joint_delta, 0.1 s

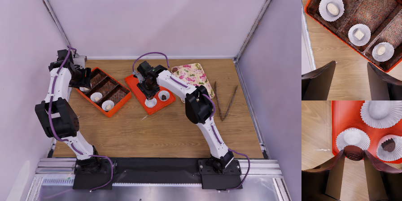R joints 41 135 122 -57 0 0, 379 38 85, 25 23 -94, 67 -74 0, 35. L joints 13 99 89 -54 7 16, 380 391 181, 47 -2 -88, -5 -100 0, 60. Camera -192 11 952, 53 2 -85, 1 -100 -2

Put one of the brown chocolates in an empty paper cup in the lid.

R501492475519501501494 L500500500500500500501
